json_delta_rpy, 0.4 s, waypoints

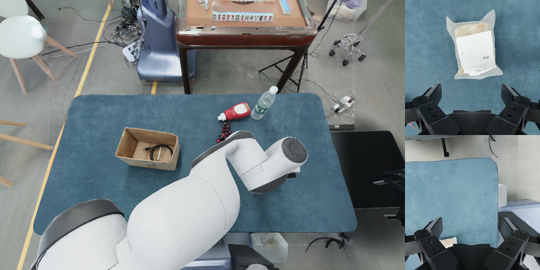R 321 -562 299, -3 0 -100, -100 0 3, 85. L 413 -237 123, 2 -1 -100, -100 -9 -2, 85. Camera 257 -14 874, 38 2 -92, 6 -100 1

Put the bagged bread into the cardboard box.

{"left": {"position": {"x": 1.5, "y": -50.0, "z": -19.9}, "rotation": {"roll": 0.3, "pitch": 0.6, "yaw": 7.8}}}
